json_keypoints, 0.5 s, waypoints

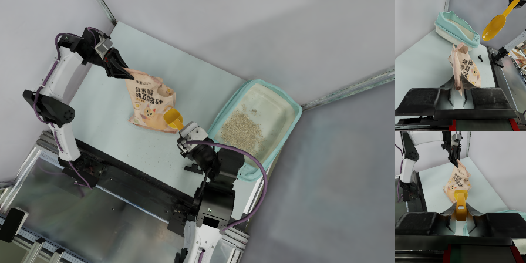R 349 -118 392, 39 87 -31, 91 -41 2, 21. L 482 218 216, 16 -98 -10, -91 -19 37, 12. Camera 313 -176 907, 11 4 -99, 44 -90 1
{"right": {"points": [302.3, -222.0, 429.7, 330.5, -109.7, 391.9, 368.2, -126.5, 392.8]}, "left": {"points": [461.8, 335.6, 228.0, 467.0, 214.8, 221.7, 496.1, 221.0, 209.8]}}

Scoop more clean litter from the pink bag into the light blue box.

{"right": {"points": [302.9, -221.9, 427.3, 340.6, -114.0, 389.5, 358.9, -122.1, 389.8]}, "left": {"points": [460.6, 338.8, 224.5, 472.2, 219.2, 217.6, 490.0, 223.0, 209.5]}}
